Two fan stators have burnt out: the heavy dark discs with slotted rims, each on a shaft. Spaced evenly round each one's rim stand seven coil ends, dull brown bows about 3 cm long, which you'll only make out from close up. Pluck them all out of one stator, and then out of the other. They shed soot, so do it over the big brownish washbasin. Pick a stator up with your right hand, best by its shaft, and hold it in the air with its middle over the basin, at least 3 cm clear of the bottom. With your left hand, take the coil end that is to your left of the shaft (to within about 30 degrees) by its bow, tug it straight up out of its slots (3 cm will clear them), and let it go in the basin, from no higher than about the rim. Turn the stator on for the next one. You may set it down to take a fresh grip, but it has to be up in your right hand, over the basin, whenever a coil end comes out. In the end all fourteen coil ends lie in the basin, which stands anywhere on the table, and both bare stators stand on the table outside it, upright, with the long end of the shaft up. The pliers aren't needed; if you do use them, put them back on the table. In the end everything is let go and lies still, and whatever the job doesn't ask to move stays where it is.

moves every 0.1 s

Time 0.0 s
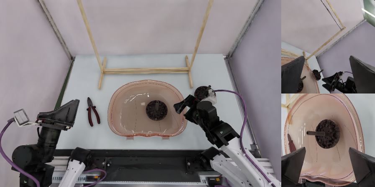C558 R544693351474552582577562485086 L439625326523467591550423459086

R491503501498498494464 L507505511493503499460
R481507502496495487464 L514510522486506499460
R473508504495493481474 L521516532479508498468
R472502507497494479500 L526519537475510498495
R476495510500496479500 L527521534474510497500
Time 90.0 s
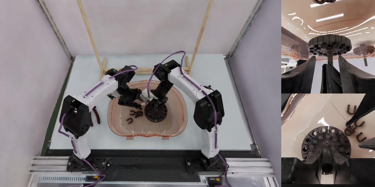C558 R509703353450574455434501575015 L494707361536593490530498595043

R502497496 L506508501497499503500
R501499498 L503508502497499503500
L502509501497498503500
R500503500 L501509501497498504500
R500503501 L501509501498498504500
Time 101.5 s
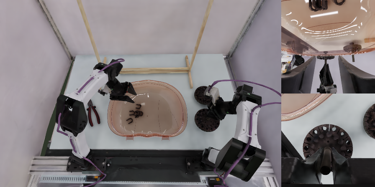C558 R577703347445576535558504582015 L484702369540591492521499598043

R522529510498508493490
R522529510498508493490
R521529509498508493490
R520527509497507493490
R519524508497506493490
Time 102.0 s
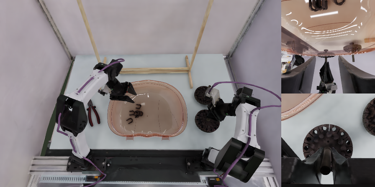C558 R578706347447576538561504579015 L484702369540591492521499598043

R518521508497506494490
R518521508498505494490
R518521508497505494490
R517521507497504494490
R516519507498504494490
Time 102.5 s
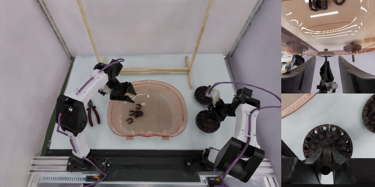C558 R579709347449577538563504577015 L484702369540591492521499598043

R514515508498503495490
R511510508500502495490
R508504508501501496490
R504500506502500497490
R501498503
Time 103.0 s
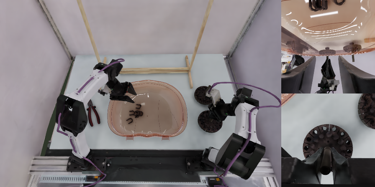C558 R583712349454580539566502575015 L484702369540591492521499598043

hold
R498499499
R498499499
R499499499
R499499499
R499499499
R499499499
R499499499
R499499499
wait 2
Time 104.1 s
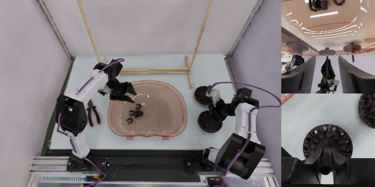C558 R583712349453580538566502575015 L484702369540591492521499598043

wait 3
R499506500501500500490
R498513499501502500490
R498518499
R498520499
R499517500
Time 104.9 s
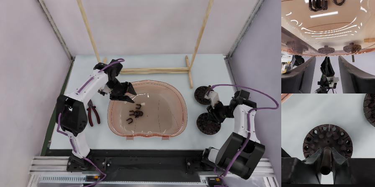C558 R582717348453580537566504575015 L484702369540591492521499598043

R501514502503501499490
R502510504503501499490
R502506503503501499490
R501504503
R501504503
R501504503502501500535
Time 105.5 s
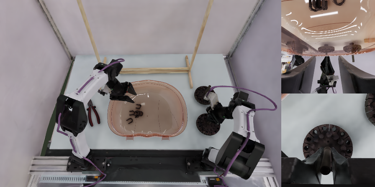C558 R582718348453580538566503575016 L484702369540591492521499598043

R501504503502501500535
R501504502502501500532
R500509494497501500500
R499512490494501501500
R499512488493501501500
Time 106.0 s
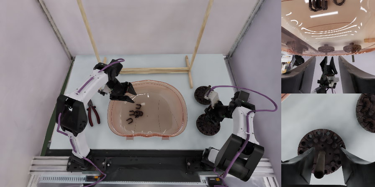C558 R582717351453577544566497575049 L484702369540591492521499598043

R500510490494501501500
R507493485494501500500
R514477480495501500500
R521461476496500499500
R524448478
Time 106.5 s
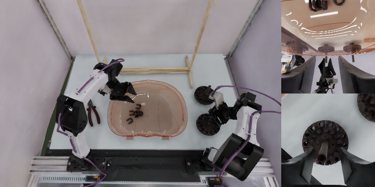C558 R587712347455578543570501572049 L484702369540591492521499598043

R518447490500498500500
R512450501500498502500
R505464519501500505500
R502475531502502506500
R500483540504504507500
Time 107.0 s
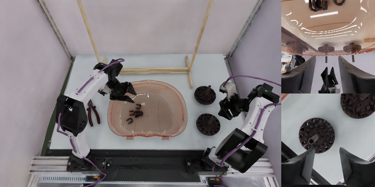C558 R593698351455577544571501570049 L484702369540591492521499598043

R499487534504504505500
R503490541506505504500
R505494545508506503500
R506497551509507503500
R506497545508506502500
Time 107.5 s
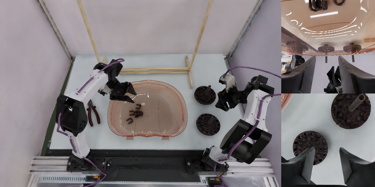C558 R593700363454574548575505565049 L484702369540591492521499598043

R506498541509505502500
R505500535508504501500
R504501533508503501500
R503503528506502501500
R501504523505502501500
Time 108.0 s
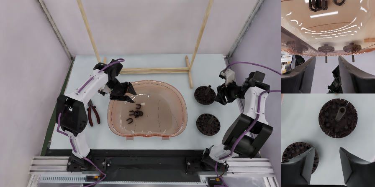C558 R595702373456571554579503561049 L484702369540591492521499598043

R500504519504501502500
R499504517504501501500
R499504516504500501500
R499504515504500501500
R499504514503500501500
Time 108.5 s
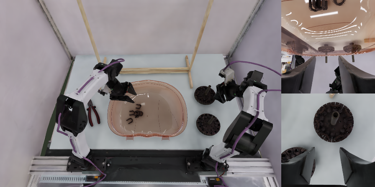C558 R596704377457570557581502559049 L484702369540591492521499598043

R499503512503500501500
R498501510503499501500
R497500508503499501500
R497499507502498501500
R497499506
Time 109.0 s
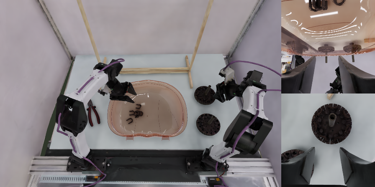C558 R596705378457569558581502558049 L484702369540591492521499598043

R497499505
R497498505
R499497504503499499500
R500497504
R501497502
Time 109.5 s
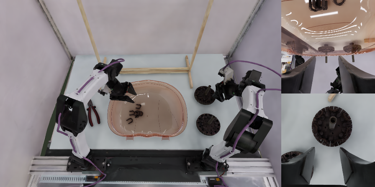C558 R595705380455568558580502559049 L484702369540591492521499598043

hold
hold
hold
R496508511
R493516522501499500500
R491521526
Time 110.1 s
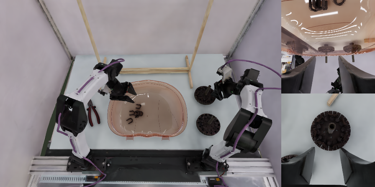C558 R593706383454567559579500561049 L484702369540591492521499598043

R492528525
R495526521499502499500
R497522519
R500517515500503498500
R502517512499503498500
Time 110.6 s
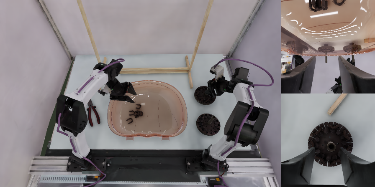C558 R589712390452565559578501563049 L484702369540591492521499598043

R503517509498504498500
R502517508497503497500
R501517506497503497500
R502516506497503497500
R503516505497504498500
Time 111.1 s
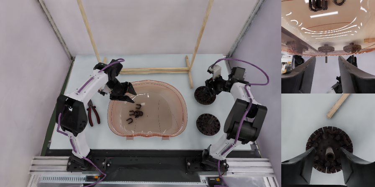C558 R587715393452565559578500563049 L484702369540591492521499598043

R503516505497504498500
R504515503497504498500
R505513502497503497500
R506511500497503497500
R506511499497503497500
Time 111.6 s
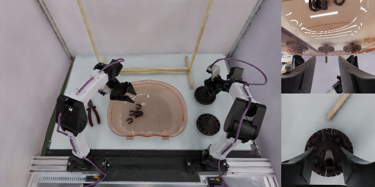C558 R586716395452565559578500563049 L484702369540591492521499598043

R506511499497503497500
R506511499497503498500
R505510499497503498500
R504507499498502499500
R502503499
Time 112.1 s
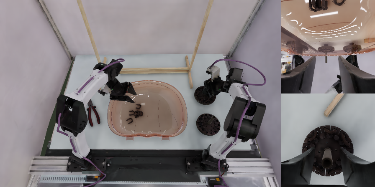C558 R588719394455567559579500561049 L484702369540591492521499598043

hold
hold
hold
hold
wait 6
R500498500500500500460
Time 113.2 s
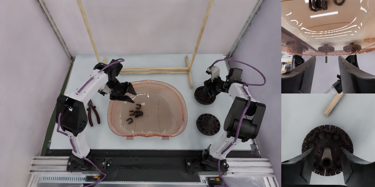C558 R588719394455568559580500560044 L484702369540591492521499598043

R500498500500500500460
R500498500500500500462
R500498500500499500485
R499499500500499500485
R499498500500499500485
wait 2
R499484506505499500490
R499471513509498500490
R499457519514497500490
R499456519514497500490
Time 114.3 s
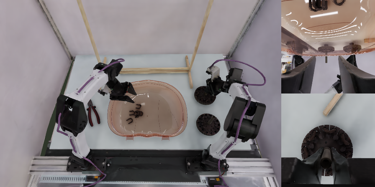C558 R588719394456568559580500560015 L484702369540591492521499598043

R489446514513501500490
R480436509512505500490
R475430506512508501490
R478430506513507502490
R476423507516508502490
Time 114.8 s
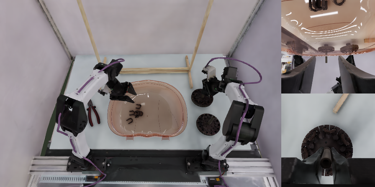C558 R581717389459574554583506555015 L484702369540591492521499598043

R487427515520507500490
R495431521523505498490
R490425520523507499490
R493430521523506499490
R486425518523507499490
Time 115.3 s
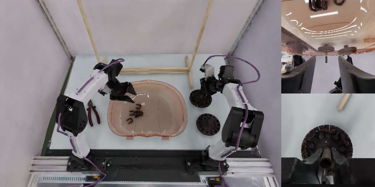C558 R578713387465577554587507548015 L484702369540591492521499598043

R488427520524504500490
R493431522525503500490
R488425520524506500490
R492428522524506499490
R492429523525504499490
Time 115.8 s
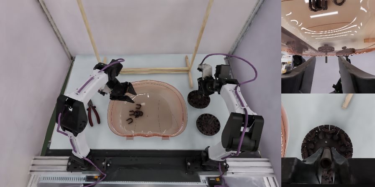C558 R574709384468579553590507543015 L484702369540591492521499598043

R495430525526502501490
R500432529527502500490
R501433530528501499490
R501433531528501499490
R501434530528500499490
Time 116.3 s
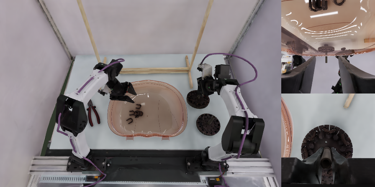C558 R573706383469578555591507541015 L484702369540591492521499598043

R491429526525504499490
R485431522522506499490
R475437514517510499490
R470448504511512501490
R473461499506514501490
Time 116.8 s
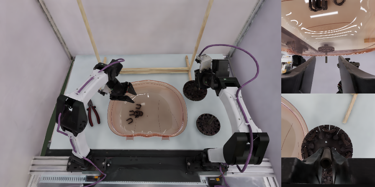C558 R563688384472569566593502537015 L484702369540591492521499598043

R475467498504517500490
R477467500506519499490
R480464504508520498490
R477463505511521498490
R476465506512522499490
